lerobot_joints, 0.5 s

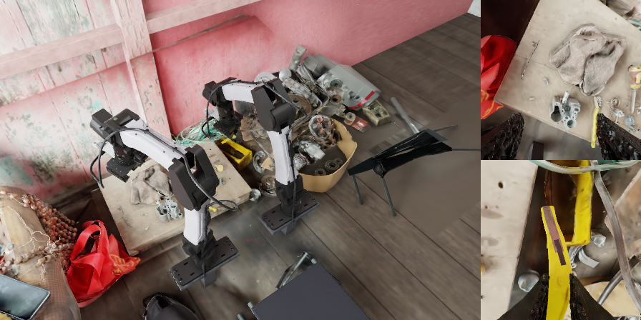R joints 5 109 83 -61 11 -10, 366 -168 91, 7 -18 -98, 23 -95 19, 19. L joints 18 84 84 -75 6 -8, 289 248 220, 27 -1 -96, 41 -90 12, 65. Camera -499 377 1064, 56 -38 -74, -56 -83 0
{"right_j1.pos": 5.1, "right_j2.pos": 108.6, "right_j3.pos": 83.2, "right_j4.pos": -61.1, "right_j5.pos": 10.7, "right_j6.pos": -9.6, "right_grip.pos": 21, "left_j1.pos": 18.3, "left_j2.pos": 83.6, "left_j3.pos": 83.7, "left_j4.pos": -74.8, "left_j5.pos": 5.6, "left_j6.pos": -8.3, "left_grip.pos": 69}

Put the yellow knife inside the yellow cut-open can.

{"right_j1.pos": 2.6, "right_j2.pos": 113.8, "right_j3.pos": 83.9, "right_j4.pos": -59.1, "right_j5.pos": 14.2, "right_j6.pos": -7.1, "right_grip.pos": 0, "left_j1.pos": 49.7, "left_j2.pos": 79.9, "left_j3.pos": 86.1, "left_j4.pos": -77.7, "left_j5.pos": 1.4, "left_j6.pos": 3.9, "left_grip.pos": 96}
